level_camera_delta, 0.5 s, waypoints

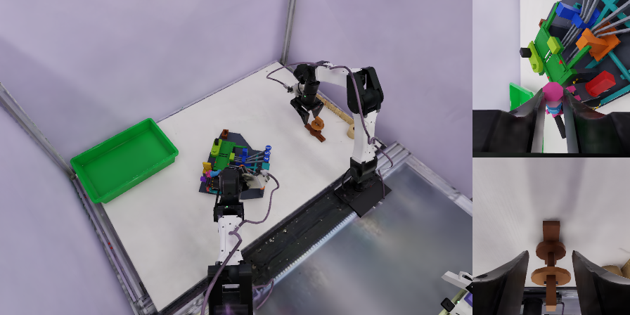R 321 999 874, 0 100 1, 81 -1 58, 54. L -28 899 540, 15 43 89, 40 80 -45, 22. Camera 1055, 0 83 55, 100 0 0

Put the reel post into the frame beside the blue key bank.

R500500500500500500501 L461465508487498428478
